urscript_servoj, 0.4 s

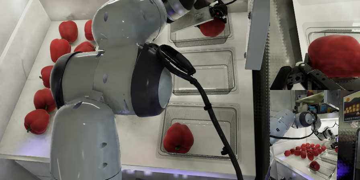R joints -10 45 -8 -77 -29 133 11, 746 -301 78, 11 -48 -87, 20 87 -45, 79. Camera -34 -200 848, 57 18 -80, 1 -98 -21
servoj([-0.1820, 0.7927, -0.1399, -1.3376, -0.5003, 2.3281, 0.1978])
rq_move(24)

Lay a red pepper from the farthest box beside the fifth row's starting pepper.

servoj([-0.1799, 0.5920, -0.1485, -1.5853, -0.5156, 2.5015, 0.2659])
rq_move(141)
